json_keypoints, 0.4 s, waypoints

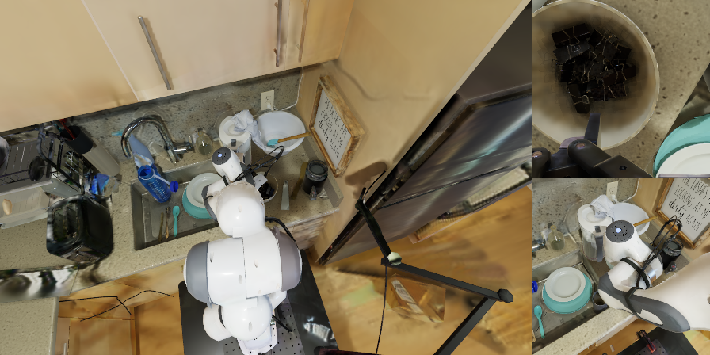R 458 -102 315, 10 -21 -97, -42 88 -23, 88. Camera -70 -39 1309, 49 -14 -86, -28 -96 0
{"arm": {"points": [445.7, -76.9, 432.0, 480.4, -149.1, 327.7, 435.6, -54.5, 302.8]}}

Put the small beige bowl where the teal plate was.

{"arm": {"points": [448.0, -79.1, 429.8, 482.1, -151.6, 325.6, 437.4, -57.2, 300.6]}}
